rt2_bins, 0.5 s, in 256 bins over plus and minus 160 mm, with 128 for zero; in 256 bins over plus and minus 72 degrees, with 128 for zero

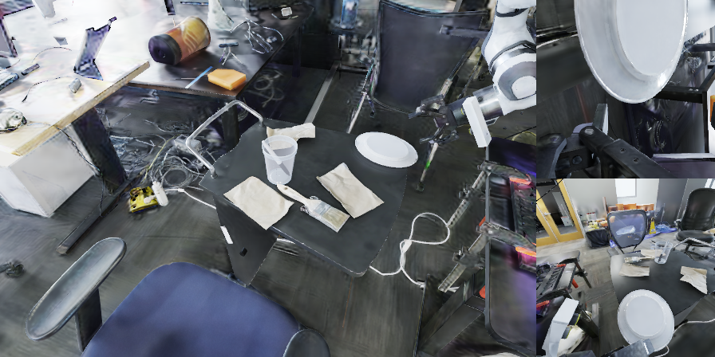R 378 -304 39, 79 11 -60, 61 -10 78, 87. Camera 428 600 591, 33 -64 -69, -89 -45 -2

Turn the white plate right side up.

0 128 128 128 128 128 128 2
